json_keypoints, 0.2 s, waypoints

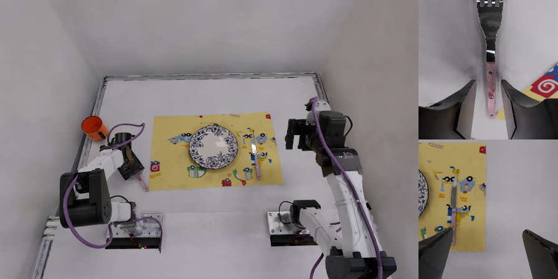R 245 -300 240, 78 1 -63, 1 -100 0, 90. L 205 330 21, 21 18 -96, 61 -79 -1, 33. Camera -159 16 960, 49 0 -87, -2 -100 -1
{"right": {"points": [151.3, -301.6, 315.4, 244.3, -245.3, 240.4, 245.6, -355.5, 240.4]}, "left": {"points": [179.9, 308.6, 136.2, 221.3, 309.0, 20.5, 189.2, 350.7, 21.2]}}

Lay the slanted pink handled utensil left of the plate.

{"right": {"points": [151.9, -301.4, 315.1, 245.3, -245.6, 240.1, 246.5, -356.1, 240.8]}, "left": {"points": [183.4, 308.8, 131.1, 227.7, 309.9, 16.6, 196.1, 351.6, 16.7]}}
